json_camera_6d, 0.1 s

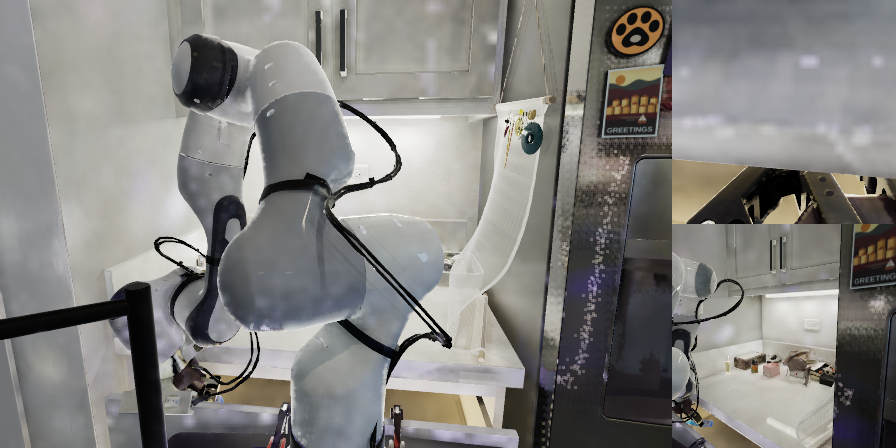R -289 390 846, 16 78 61, -98 7 17, 30. Camera 414, 0 -98 -21
{"arm": {"position": [-0.289, 0.390, 0.846], "rotation": [-0.087, 0.623, -0.777, -0.983, 0.074, 0.169], "gripper": 0.030}}

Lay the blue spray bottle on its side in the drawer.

{"arm": {"position": [-0.298, 0.406, 0.858], "rotation": [-0.080, 0.633, -0.770, -0.986, 0.062, 0.154], "gripper": 0.000}}
